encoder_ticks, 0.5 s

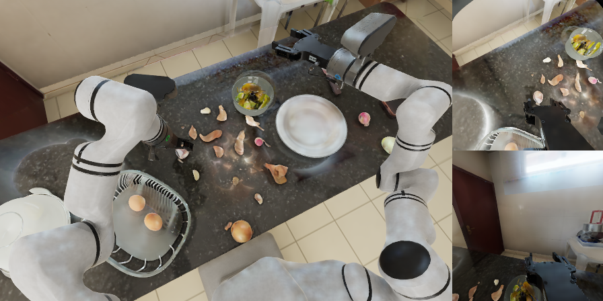R joints 26 82 -51 -104 -118 -73 176, 528 -320 233, 93 26 -26, 27 -96 -1, 62. L joints -99 -88 104 44 111 105 -193, 446 38 79, 18 -11 -98, -53 -85 0, 62. Camera 180 11 645, 32 -15 -93, -43 -90 0
2344,2984,1472,861,705,1216,4048,62,921,1046,3227,2544,3313,3242,-143,62

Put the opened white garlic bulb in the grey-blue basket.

2344,2984,1472,861,705,1216,4048,62,946,1019,3237,2545,3324,3207,-121,62
